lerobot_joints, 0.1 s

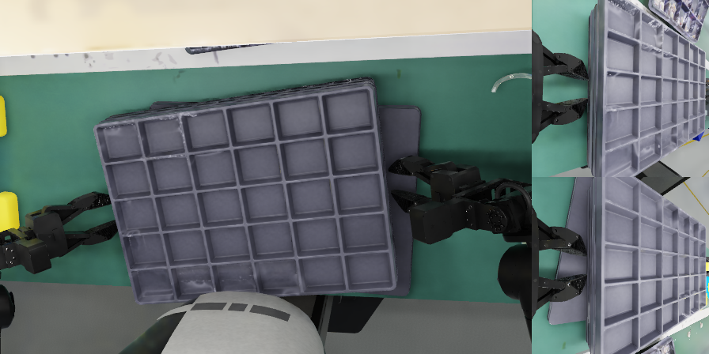R joints 37 -44 -8 -118 10 -5 74, 183 -224 49, -7 63 -77, 99 12 0, 34. L joints 57 33 29 -115 -8 -15 -72, 125 299 49, 6 -64 -77, -100 -10 0, 34. Camera 453 -205 989, -26 21 -94, -6 -98 -20
{"right_j1.pos": 36.9, "right_j2.pos": -43.9, "right_j3.pos": -8.2, "right_j4.pos": -118.1, "right_j5.pos": 10.5, "right_j6.pos": -4.8, "right_j7.pos": 74.1, "right_grip.pos": 37, "left_j1.pos": 56.6, "left_j2.pos": 33.4, "left_j3.pos": 29.0, "left_j4.pos": -115.2, "left_j5.pos": -7.9, "left_j6.pos": -15.3, "left_j7.pos": -72.0, "left_grip.pos": 37}

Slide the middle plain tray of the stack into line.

{"right_j1.pos": 42.5, "right_j2.pos": -44.3, "right_j3.pos": -13.4, "right_j4.pos": -115.8, "right_j5.pos": 9.4, "right_j6.pos": -10.5, "right_j7.pos": 73.9, "right_grip.pos": 36, "left_j1.pos": 53.1, "left_j2.pos": 35.7, "left_j3.pos": 27.7, "left_j4.pos": -113.3, "left_j5.pos": -8.0, "left_j6.pos": -13.7, "left_j7.pos": -72.3, "left_grip.pos": 36}
